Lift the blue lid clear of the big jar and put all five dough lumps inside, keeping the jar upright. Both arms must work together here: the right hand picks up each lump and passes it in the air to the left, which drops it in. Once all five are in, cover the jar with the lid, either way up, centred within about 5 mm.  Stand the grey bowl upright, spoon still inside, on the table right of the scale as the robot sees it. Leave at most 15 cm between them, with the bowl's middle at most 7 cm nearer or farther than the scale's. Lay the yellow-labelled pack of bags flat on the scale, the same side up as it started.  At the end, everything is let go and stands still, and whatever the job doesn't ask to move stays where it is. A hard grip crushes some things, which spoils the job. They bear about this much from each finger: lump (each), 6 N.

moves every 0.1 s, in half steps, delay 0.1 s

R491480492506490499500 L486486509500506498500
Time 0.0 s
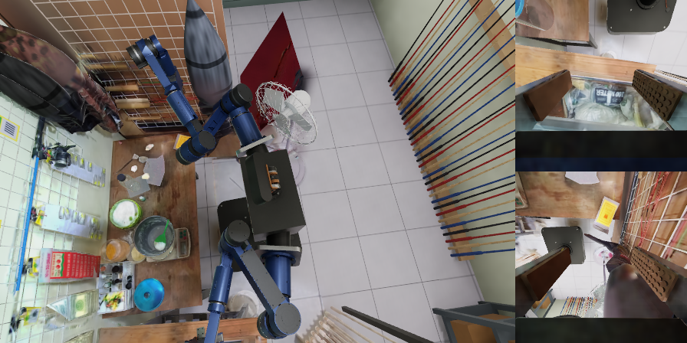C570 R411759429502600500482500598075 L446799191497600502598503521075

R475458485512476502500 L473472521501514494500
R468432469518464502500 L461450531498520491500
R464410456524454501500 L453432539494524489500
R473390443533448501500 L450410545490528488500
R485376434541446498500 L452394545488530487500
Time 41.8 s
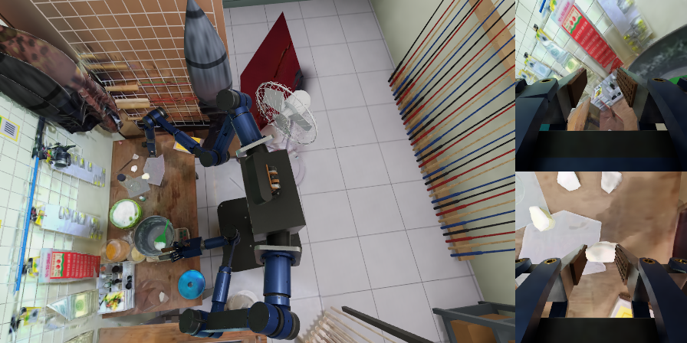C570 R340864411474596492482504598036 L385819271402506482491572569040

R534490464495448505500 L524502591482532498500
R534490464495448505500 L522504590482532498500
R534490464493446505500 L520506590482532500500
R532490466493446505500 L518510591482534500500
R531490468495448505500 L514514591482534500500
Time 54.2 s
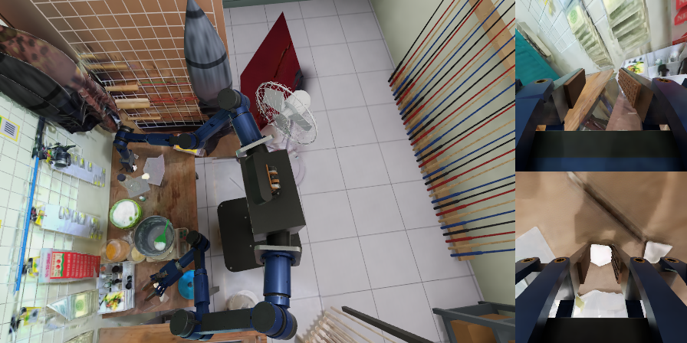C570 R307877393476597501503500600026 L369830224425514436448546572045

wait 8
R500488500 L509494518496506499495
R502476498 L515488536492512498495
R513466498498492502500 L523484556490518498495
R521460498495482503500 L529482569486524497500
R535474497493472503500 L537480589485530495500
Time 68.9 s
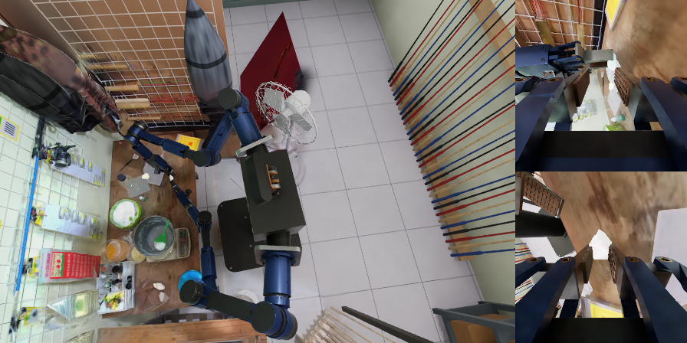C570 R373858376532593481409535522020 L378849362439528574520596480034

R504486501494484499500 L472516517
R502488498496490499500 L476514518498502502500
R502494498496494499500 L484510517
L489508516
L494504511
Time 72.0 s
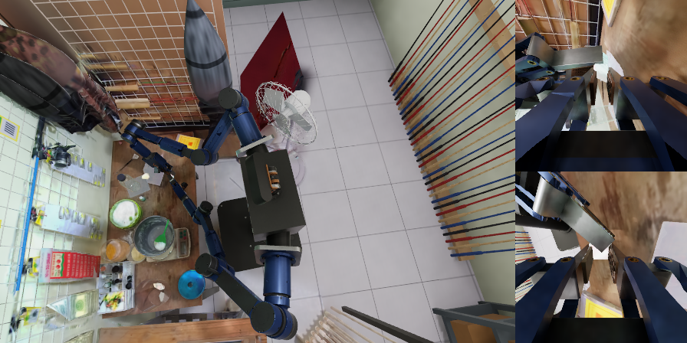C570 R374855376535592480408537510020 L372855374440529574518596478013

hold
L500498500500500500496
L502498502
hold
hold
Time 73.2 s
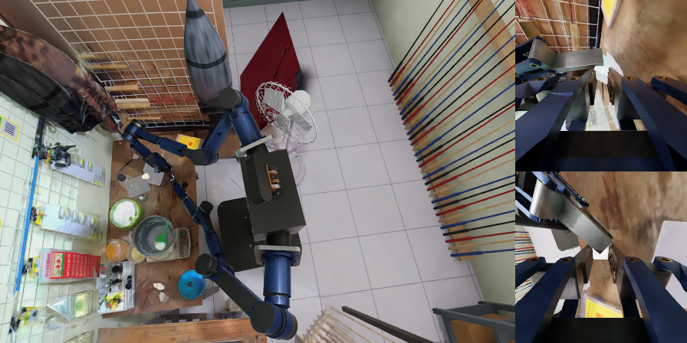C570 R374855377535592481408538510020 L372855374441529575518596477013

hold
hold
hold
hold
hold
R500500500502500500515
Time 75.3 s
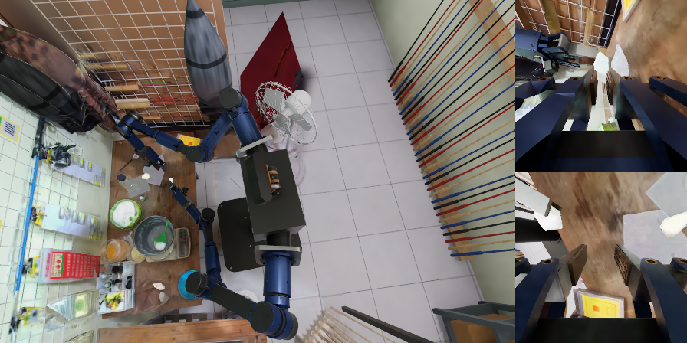C570 R358851384521595477410527534041 L374847362432521570527596497010

R400522559510554522500 L516416411505464497500
R401522557509554524500 L516418401505462497500
R401522557510554522500 L515424395504460499500
R403522556510552520500 L511434386504460499500
R403520556510552522500 L509442384504462501500
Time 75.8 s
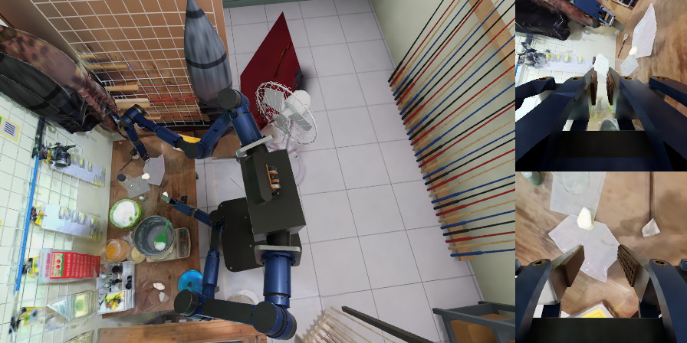C570 R330857400488598485438504578045 L377826334411520541527595513010

R419520547507540518500 L505452376504460503500
R437520538505530513500 L503462376504460501500
R456520528503518507500 L499472373504460503500
R472522517 L496480371503460505500
R485510513 L494492368502462502500
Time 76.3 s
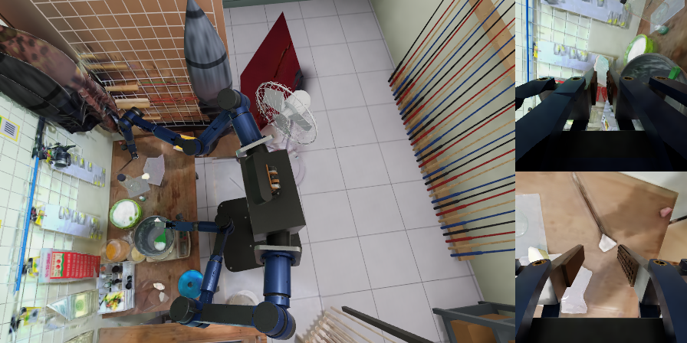C570 R312862410473596496463494593045 L377815298401516504517595525010

R497502505 L492498368502462502500
L490506367504460503500
L488510367504460503500
L486516367502462502500
L486520369502462502500
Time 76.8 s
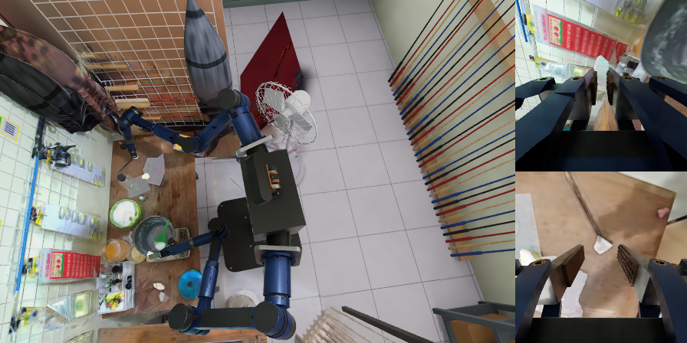C570 R310863411473596496463494593045 L375815262407515467503595532010

L486524367502460502500
L484528368500460502500
L484530397520466514500
L487530424539470530500
L490526459544480535500
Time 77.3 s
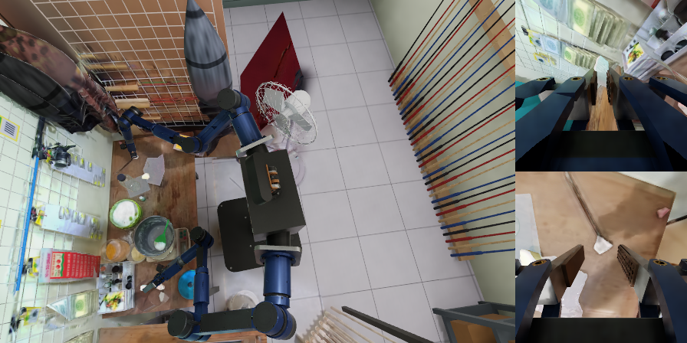C570 R310863411473596496463493593045 L371823229423514438482589542010

L492522488547490540500
L495518495542492535500
L495516493535492530500
L497512495528494524500
L498510498521496519500
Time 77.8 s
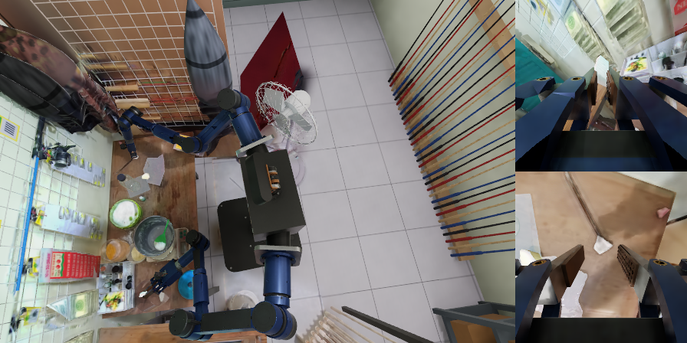C570 R310863411473596496463493593045 L369829224425514435450552569010

L498504500510498510534
L500500500502500500534
L500500500500500500523
L500500500500500500506
hold
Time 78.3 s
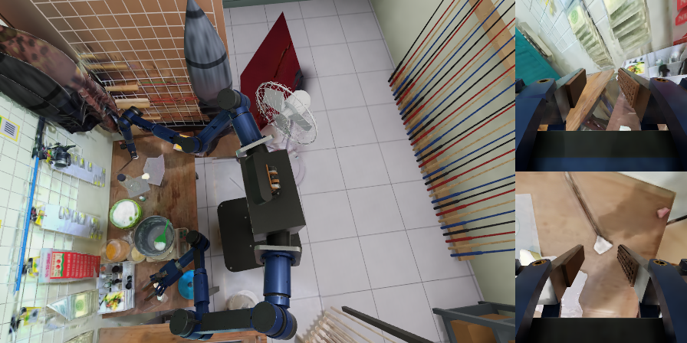C570 R310863411473596496463493593045 L369829224425514435447546571043

hold
hold
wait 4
R494522501
R487544503500496500500
R487550503
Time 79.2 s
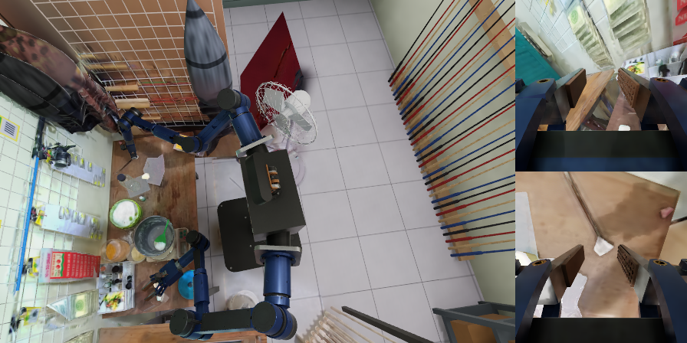C570 R309868411473596496462494592045 L369829224425514435447546571043

R485548505500498500500
R489538504500498500484
R493530503500500500484
R496516499498500500489
R500500500
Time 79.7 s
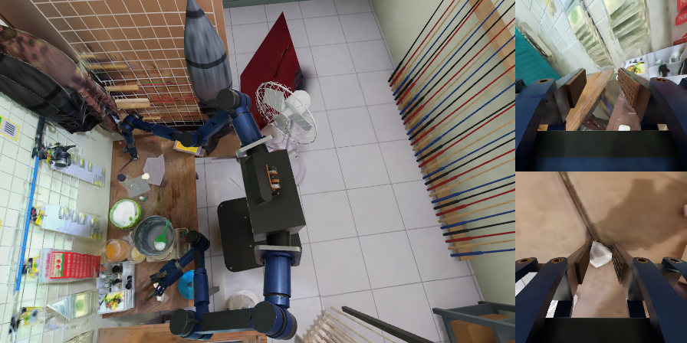C570 R306876412472596495461494592029 L369829224425514435447546571043

R500500500500500500495
R500500500502500500495
hold
hold
hold
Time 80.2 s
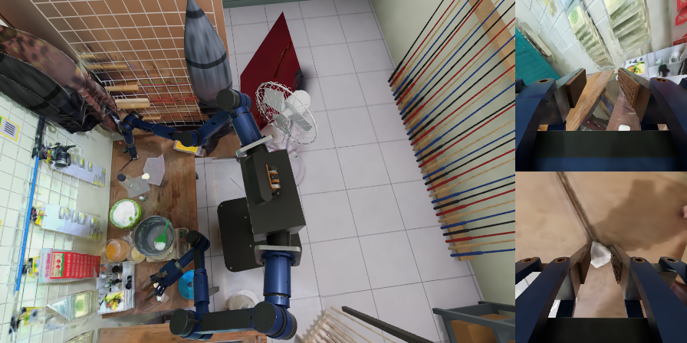C570 R306876412472596495461494592026 L369829224425514435447546571043

hold
R500500500500500500509
R500500500500500500509
R500500500500500500506
hold
R504500501500500500496
R505500503
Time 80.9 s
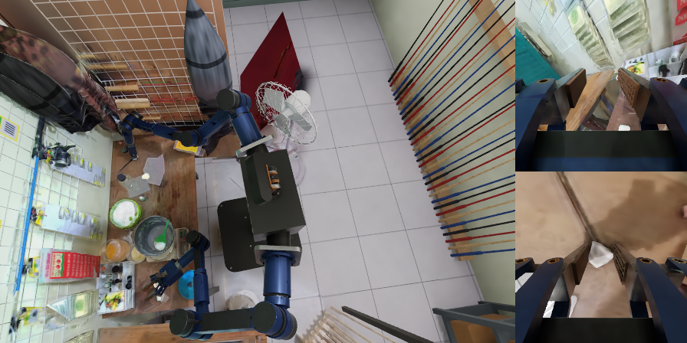C570 R306876411472596495462494592032 L369829224425514435447546571043

hold
hold
R500500500500498500494
R500500500500498500494
R500500500500500500495
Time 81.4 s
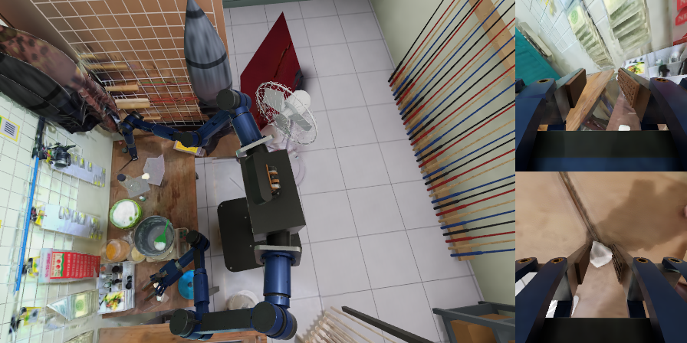C570 R306876411472596494461494592028 L369829224425514435447546571043

hold
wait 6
R502500500500500500504
hold
hold
R500498500
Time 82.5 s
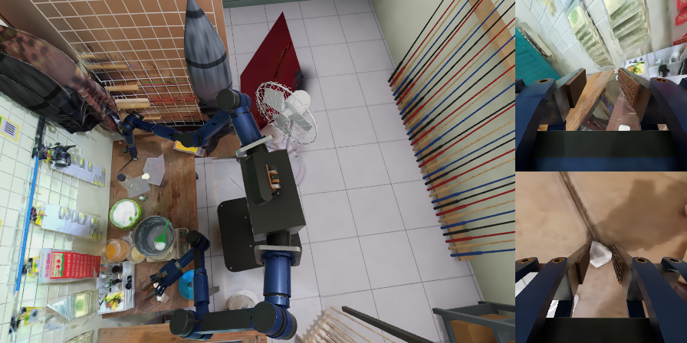C570 R306876411472596494461494592028 L369829224425514435447546571043

R500498500500500500495
R500500500500500500495
hold
hold
hold
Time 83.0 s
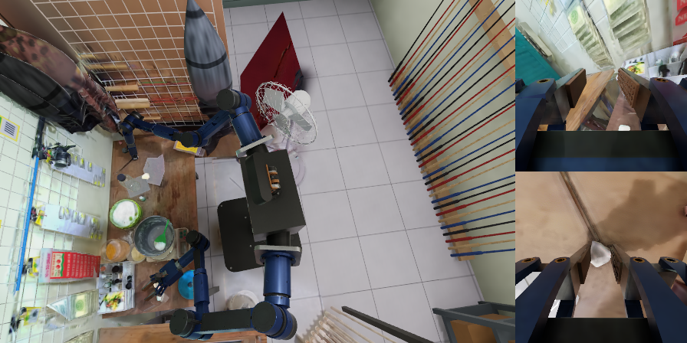C570 R306876411472596494461494592026 L369829224425514435447546571043

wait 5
R502490500 L507496518496506499500
R504480501 L515490536492512498500
R509470496500496500500 L523486556488518498495
R514464491500492500500 L528482571486522499495
R529472479498480502500 L535478587484528499495
R543480470497470504500 L541478600480534496495
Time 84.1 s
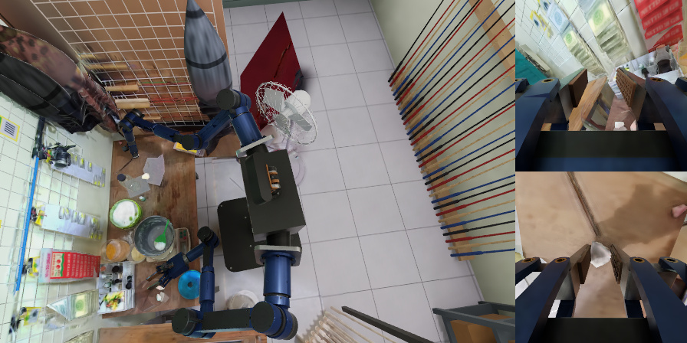C570 R310870411472596493456494589026 L374825238416508447460555573038

R552484466495466503500 L543480611478538498500
R559488461496460501500 L542482615478538498500
R563486462496454501500 L540488616478540498500
R568484457491450502500 L537492618478542498500
R570484459491450502500 L536500615476542497500
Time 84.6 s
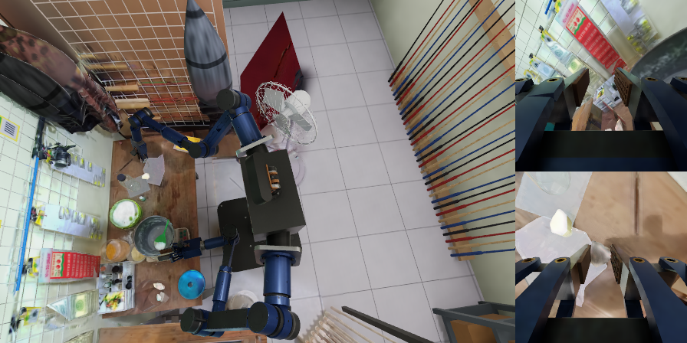C570 R325865401476595478424496565026 L384819270402502481488572568034

R568482459492450500500 L533502619474542499500
R567482461490450500500 L527510618474542499500
R567484463490450500500 L523516619476544499500
R567484463490450500500 L515522617473544501500
R565482462490450500500 L509526616471544500500
